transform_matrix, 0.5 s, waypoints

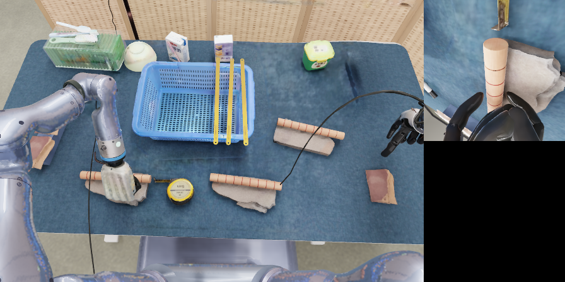R 365 -450 122, -6 57 -82, 73 -53 -42, 90, tips -37 79 129, -49 152 135, -46 76 90, -56 72 72, -63 75 50. L 309 259 40, 46 38 -80, -88 5 -48, 29, tips 22 95 112, 47 120 135, 39 78 83, 46 78 64, 56 80 46. Camera 18 2 826, 46 1 -89, 0 -100 -2
right matrix: 0.676 0.735 -0.058 0.365 0.626 -0.530 0.572 -0.450 0.390 -0.423 -0.818 0.122; gripper: 0.090; thumb: -0.037 0.079 0.129; index: -0.049 0.152 0.135; middle: -0.046 0.076 0.090; ring: -0.056 0.072 0.072; little: -0.063 0.075 0.050
left matrix: 0.138 -0.877 0.460 0.309 -0.923 0.054 0.380 0.259 -0.358 -0.478 -0.802 0.040; gripper: 0.029; thumb: 0.022 0.095 0.112; index: 0.047 0.120 0.135; middle: 0.039 0.078 0.083; ring: 0.046 0.078 0.064; little: 0.056 0.080 0.046

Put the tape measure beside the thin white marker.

right matrix: 0.681 0.731 -0.055 0.365 0.621 -0.536 0.572 -0.451 0.388 -0.423 -0.819 0.122; gripper: 0.096; thumb: -0.037 0.080 0.129
left matrix: 0.462 -0.870 0.175 0.286 -0.829 -0.353 0.433 0.219 -0.315 -0.345 -0.884 0.076; gripper: 0.064; thumb: 0.026 0.089 0.120; index: 0.047 0.133 0.137
